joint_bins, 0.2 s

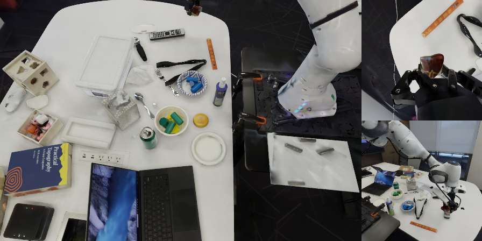R joints -25 53 -30 -92 37 137 -42, 440 -525 158, 2 -1 -100, 51 86 1, 68. Camera 416 544 994, 4 -45 -89, -100 -8 0

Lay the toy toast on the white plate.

141 107 122 106 121 130 130 80
